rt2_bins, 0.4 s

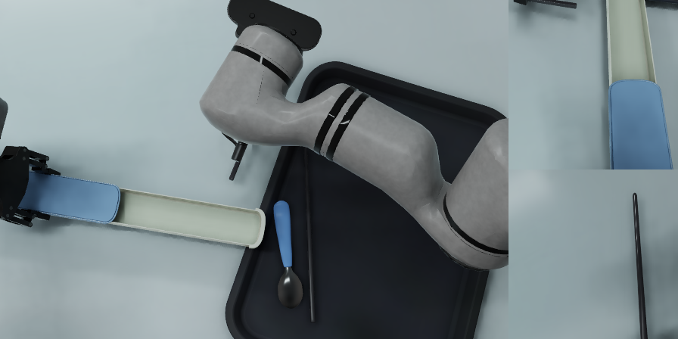R 417 4 38, 19 -1 -98, -44 -89 -8, 5. L 347 276 64, -10 -40 -91, -97 26 -1, 50. Camera 155 27 826, 25 -3 -97, -10 -99 0

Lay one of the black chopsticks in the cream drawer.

0 124 128 150 124 130 185 255 128 128 128 128 128 128 224
